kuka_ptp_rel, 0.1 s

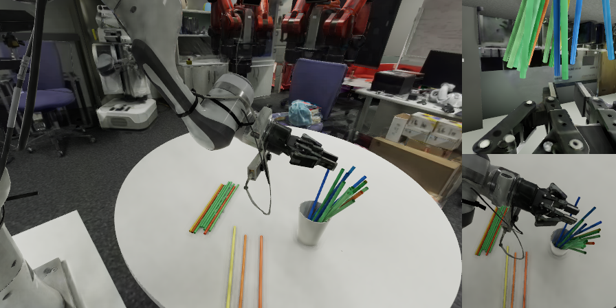R joints 32 26 -41 -121 -95 130 145, 625 -255 269, 35 -91 -22, 93 36 -1, 26. Camera 132 -418 545, 61 62 -49, 72 -69 2

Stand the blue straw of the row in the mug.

PTP_REL {A1 2.38, A2 -3.00, A3 0.12, A4 -1.51, A5 1.03, A6 -2.93, A7 -1.40}
GRIP(67.5)
